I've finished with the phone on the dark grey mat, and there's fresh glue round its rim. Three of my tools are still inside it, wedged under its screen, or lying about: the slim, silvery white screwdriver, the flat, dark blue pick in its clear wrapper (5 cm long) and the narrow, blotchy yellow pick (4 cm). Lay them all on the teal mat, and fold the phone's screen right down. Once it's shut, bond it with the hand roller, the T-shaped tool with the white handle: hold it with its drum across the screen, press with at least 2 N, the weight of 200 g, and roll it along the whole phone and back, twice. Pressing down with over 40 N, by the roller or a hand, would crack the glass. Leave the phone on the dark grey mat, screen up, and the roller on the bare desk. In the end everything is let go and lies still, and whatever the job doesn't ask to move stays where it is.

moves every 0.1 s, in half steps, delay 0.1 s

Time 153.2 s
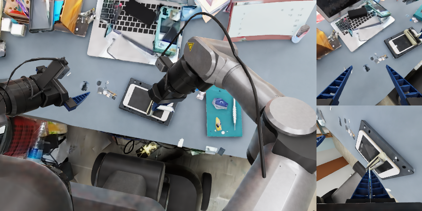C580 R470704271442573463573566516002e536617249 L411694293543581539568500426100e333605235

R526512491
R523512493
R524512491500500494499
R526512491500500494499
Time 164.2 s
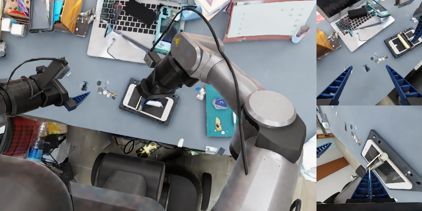C580 R461705275441572463572568516002e528619252 L411694293543581539568500426100e333605235

R493508502502500501499
R491508501
R491508501
R491508501
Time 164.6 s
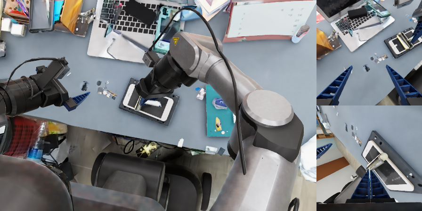C580 R460705275440571463571568517002e527619252 L411694293543581539568500426100e333605235

R491508501
R491508503
R491508503
R493508502
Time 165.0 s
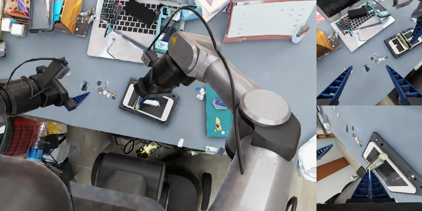C580 R458705276440571464571568516002e526619253 L411694293543581539568500426100e333605235

R493508502
R493508502
R493508502502500501499
R493508502
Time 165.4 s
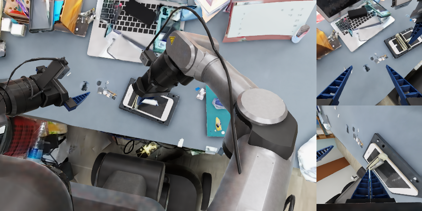C580 R457705276440571464571568517002e525619253 L411694293543581539568500426100e333605235

R493508502
R493508502
R493508502
R493506502
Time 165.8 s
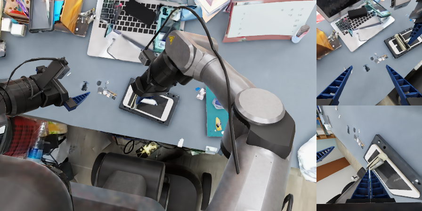C580 R456705276439571464571569516002e524619253 L411694293543581539568500426100e333605235

R493506502
R493508502
R493508502502500501499
R493508502
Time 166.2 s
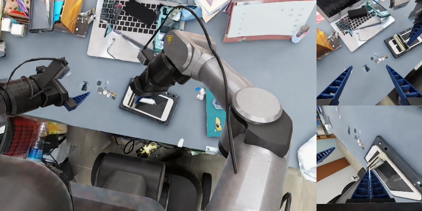C580 R455705277439571464570569517002e523620254 L411694293543581539568500426100e333605235

R493508502
R493508502
R493508502
R493508502
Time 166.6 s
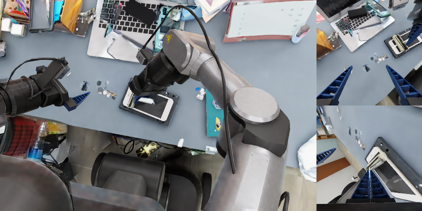C580 R454705277439570464570569516002e522620254 L411694293543581539568500426100e333605235

R493508502
R493508502
R493508502
R493508502502500501499
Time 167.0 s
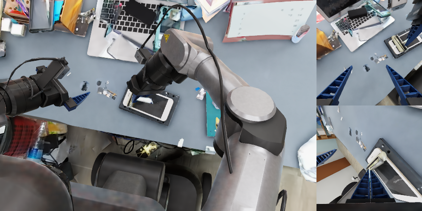C580 R453705278439570464570569516002e521620254 L411694293543581539568500426100e333605235

R493508502
R495508503
R495508503
R493508502
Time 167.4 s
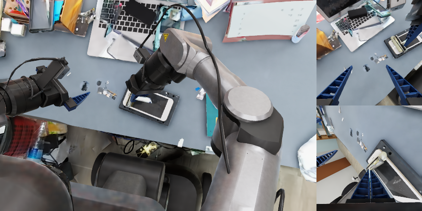C580 R452705278438570464569570516002e520620254 L411694293543581539568500426100e333605235

R493508502
R493508502
R493508502504498499499
R493508502
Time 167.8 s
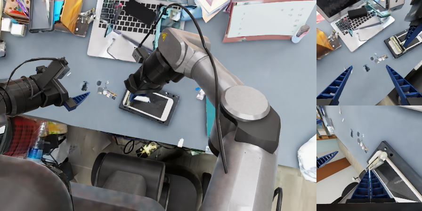C580 R451705279438570464569570517002e519620255 L411694293543581539568500426100e333605235

R493508502
R493508502
R493508502
R493508502
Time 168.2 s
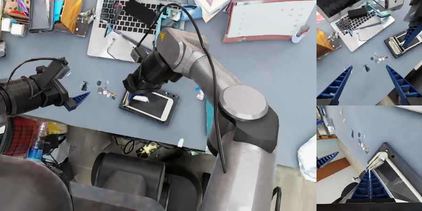C580 R450705279438570465569570517002e518620255 L411694293543581539568500426100e333605235

R493508502
R493508502
R493508502
R493508502
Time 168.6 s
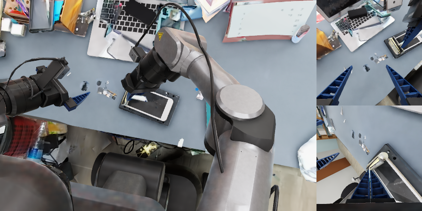C580 R448705279438570465569570518002e517620255 L411694293543581539568500426100e333605235

R497506501
R500506500
R500508500
R500508500
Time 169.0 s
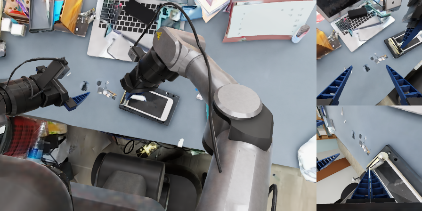C580 R448705280438570465569570518002e516620255 L411694293543581539568500426100e333605235

R500506500
R500506500
R500506500
R500506500
R500506500
R500506500
R500506500
R500506500
R500506500
R504508499
R509510497
R514510496
R516512495
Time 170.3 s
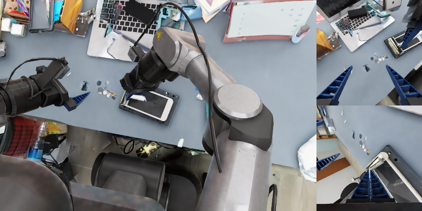C580 R448705280438570465569570518002e516620255 L411694293543581539568500426100e333605235

R521512492499500496499
R524512491498500493499
R526514491498500493499
R524514491
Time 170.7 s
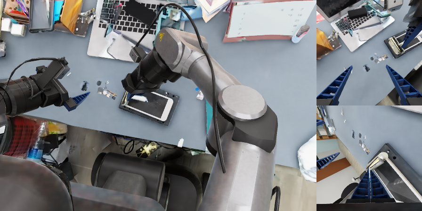C580 R449705279437570465569570517002e518620255 L411694293543581539568500426100e333605235

R526514491
R526514491
R526514491
R526514491500498494499
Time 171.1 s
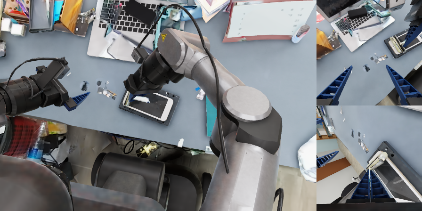C580 R451705278438570465569570517002e520620255 L411694293543581539568500426100e333605235

R526514491500500494499
R526514491500500494499
R526514491
R526514491500498494499
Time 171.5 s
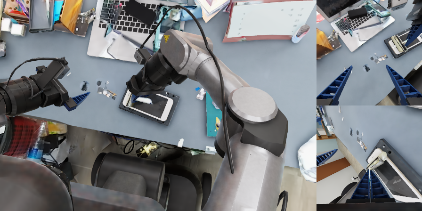C580 R453705278438570465570570517002e522620254 L411694293543581539568500426100e333605235

R526514491500498494499
R526514491
R526514491
R526514491500500494499
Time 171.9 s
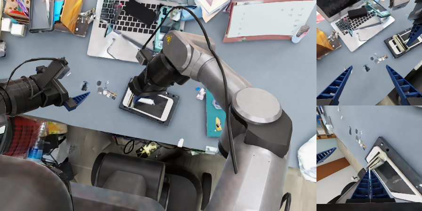C580 R454705277439571465570569517002e523620254 L411694293543581539568500426100e333605235

R526514491498500493499
R526514491
R526512491
R528512492
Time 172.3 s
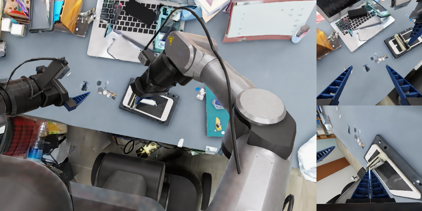C580 R456705276439571464570569517002e525619253 L411694293543581539568500426100e333605235

R526514491
R526514491
R526514491500500494498
R526514491500500494498
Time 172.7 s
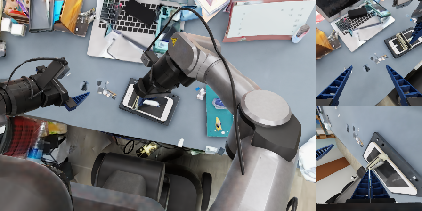C580 R458705275439571464571569517002e527619252 L411694293543581539568500426100e333605235

R526514491500500494499
R526514491500500494499
R526514491500498494498
R526514491500498494498
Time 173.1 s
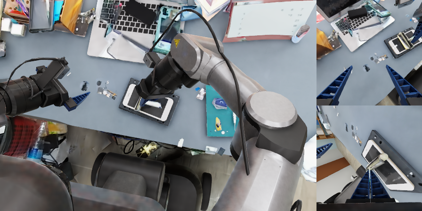C580 R460704274440571464571568516002e529619252 L411694293543581539568500426100e333605235

R526514491500498494498
R528514492
R528514492
R528514492
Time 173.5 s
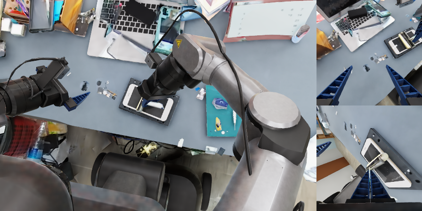C580 R462704274441572464572568517002e530618251 L411694293543581539568500426100e333605235

R526512491500500494498
R526512491500500494498
R526514491
R526514491
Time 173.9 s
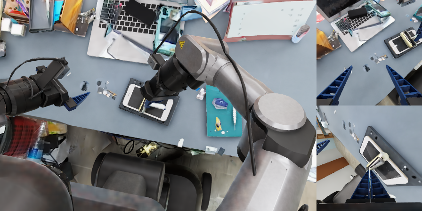C580 R464704273441572464572567516002e532618251 L411694293543581539568500426100e333605235

R526514491
R525512493500500494498
R525512493498500493498
R525512493
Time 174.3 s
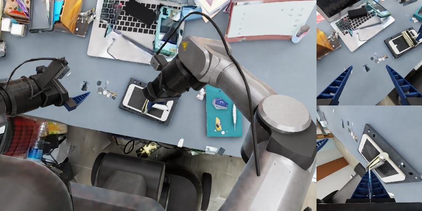C580 R466704272441572464573567516002e533618250 L411694293543581539568500426100e333605235

R525512493
R526512491
R526512491
R525512493
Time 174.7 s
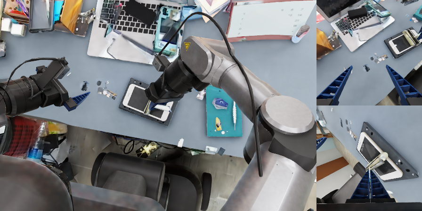C580 R468704271442573463573566516002e534617250 L411694293543581539568500426100e333605235

R525512493
R525512493500500494498
R525512493500500494498
R525512493500500494498
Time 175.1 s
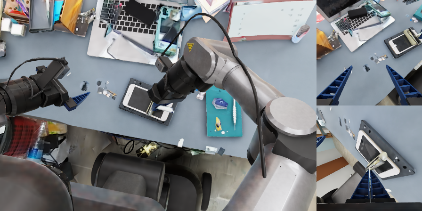C580 R469704271442573463573566515002e536617249 L411694293543581539568500426100e333605235

R525512493
R525512493
R525512493
R526512491
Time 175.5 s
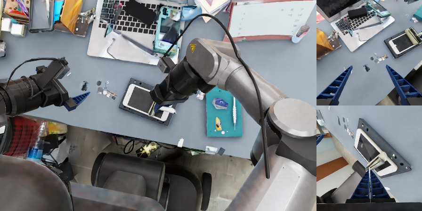C580 R471704270443573463574566515002e537617248 L411694293543581539568500426100e333605235

R526512491500498494498
R523512493500498494498
R525512493500500494498
R526512491500500494498
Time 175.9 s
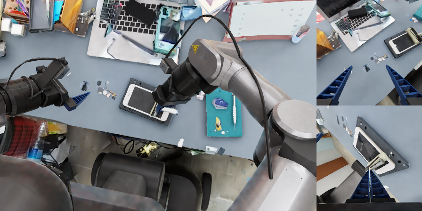C580 R473704269443573463574565515002e538616248 L411694293543581539568500426100e333605235

R526512491
R525512493
R525512493
R526512491
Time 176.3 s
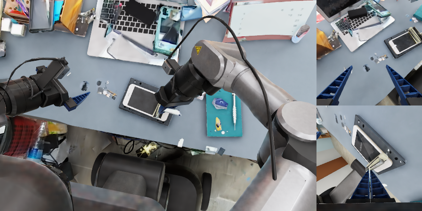C580 R475704268444574463575565515002e540616247 L411694293543581539568500426100e333605235

R526512491500500494498
R523512493498500493498
R523512493
R526512491
